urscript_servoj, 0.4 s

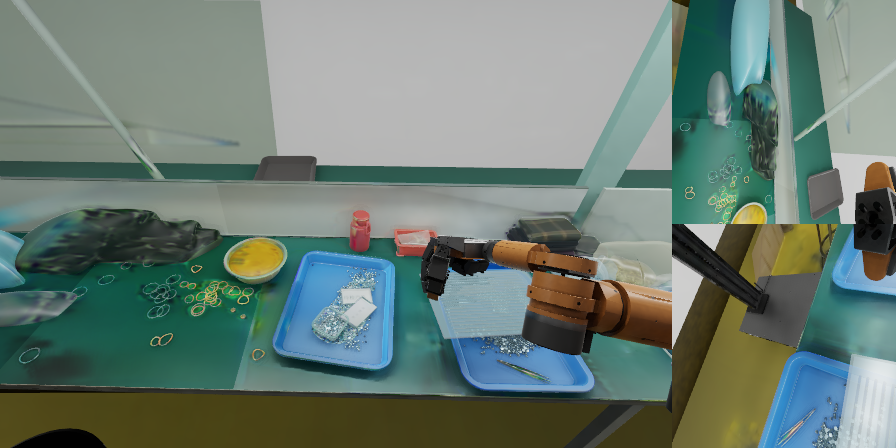R joints 138 -65 33 98 3 -75 -100, 610 -236 970, -49 30 -82, -73 39 57, 65, tips -96 -71 151, -112 -136 155, -88 -155 152, -38 -90 41, -19 -109 33. L joints -151 18 -70 94 -36 -26 134, 792 655 1557, 58 5 -81, 63 60 49, 49, tips -96 74 149, -102 124 152, -77 141 150, -38 91 41, -19 109 34. Torso joints 579. Base. Camera 93 2 1549, 81 0 -59, 0 -100 0
servoj([2.4136, -1.1365, 0.5725, 1.7151, 0.0491, -1.3077, -1.7391]) # right
rq_move(145) # right
set_thumb([-0.096, -0.071, 0.151]) # right
set_index([-0.112, -0.136, 0.155]) # right
set_middle([-0.088, -0.155, 0.152]) # right
set_ring([-0.038, -0.090, 0.041]) # right
set_little([-0.019, -0.109, 0.033]) # right
servoj([-2.6316, 0.3130, -1.2216, 1.6369, -0.6324, -0.4559, 2.3474]) # left
rq_move(173) # left
set_thumb([-0.096, 0.074, 0.149]) # left
set_index([-0.102, 0.124, 0.152]) # left
set_middle([-0.077, 0.141, 0.150]) # left
set_ring([-0.038, 0.091, 0.041]) # left
set_little([-0.019, 0.109, 0.034]) # left
set_torso([0.579])
set_base([0.000, 0.000, 0.0000])

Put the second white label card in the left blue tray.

halt
